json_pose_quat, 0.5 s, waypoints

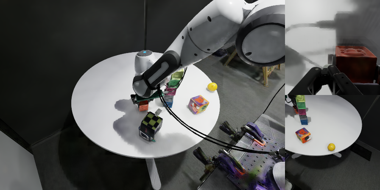R 665 124 32, 0 0 -100, 41 91 0, 54. Camera 228 486 687, 55 -45 -71, -62 -78 1
{"arm": {"position": [0.665, 0.124, 0.032], "rotation": [0.002, 0.209, 0.978, -0.002], "gripper": 0.054}}

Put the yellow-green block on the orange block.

{"arm": {"position": [0.664, 0.123, 0.025], "rotation": [0.001, 0.205, 0.979, 0.001], "gripper": 0.088}}
